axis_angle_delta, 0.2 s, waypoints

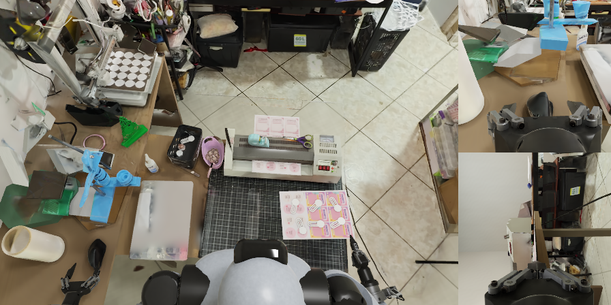R 237 -428 5, 97 22 -1, -1 0 -100, 1. L 100 589 102, 86 6 -51, 8 -100 0, 85. Camera -16 42 1273, 45 3 -89, 2 -100 -2

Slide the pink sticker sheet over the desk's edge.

right position: 0.0 0.0 0.1; rotation: 0.98 -0.13 -0.12 0.1; gripper: 0.0
left position: 0.0 0.0 0.0; gripper: 8.6
